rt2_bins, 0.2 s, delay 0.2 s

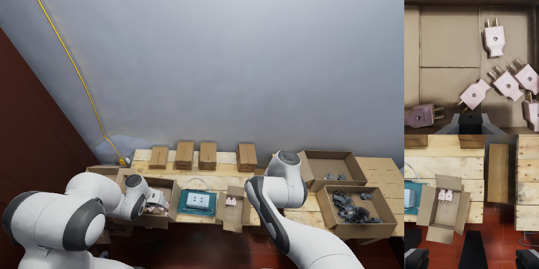R 331 -303 309, 0 2 -100, 2 -100 -2, 78. L 333 256 80, 0 -1 -100, -5 -100 1, 0. Camera -41 -50 1140, 63 3 -77, 5 -100 0

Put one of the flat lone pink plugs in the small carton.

0 128 128 128 128 128 128 0 128 128 128 128 128 128 255
